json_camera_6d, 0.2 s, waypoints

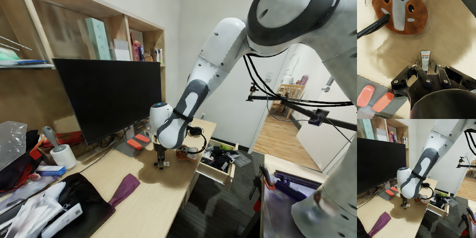R -93 246 633, -4 89 45, 12 45 -89, 45. Camera 520, 4 -89 -45
{"arm": {"position": [-0.093, 0.246, 0.633], "rotation": [0.992, -0.021, 0.121, 0.118, 0.447, -0.887], "gripper": 0.045}}

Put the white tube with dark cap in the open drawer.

{"arm": {"position": [-0.090, 0.217, 0.617], "rotation": [0.990, -0.036, 0.138, 0.140, 0.450, -0.882], "gripper": 0.000}}
